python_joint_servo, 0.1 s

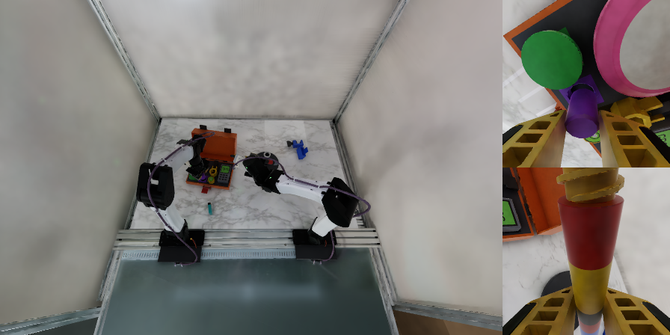R joints 56 91 58 -2 33 -39, 331 -5 178, 84 23 -49, 54 -37 75, 21. L joints -10 100 69 -58 0 -66, 303 243 66, 1 -1 -100, 82 -57 1, 27. Camera -172 13 969, 50 -2 -87, -1 -100 2
right.servo_j([0.972, 1.586, 1.005, -0.038, 0.575, -0.679])
right.gripper.move(0.021)
left.servo_j([-0.177, 1.743, 1.198, -1.011, -0.004, -1.161])
left.gripper.move(0.027)

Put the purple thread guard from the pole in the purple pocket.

right.gripper.move(0.000)
left.servo_j([-0.175, 1.747, 1.197, -1.011, -0.006, -1.159])
left.gripper.move(0.017)
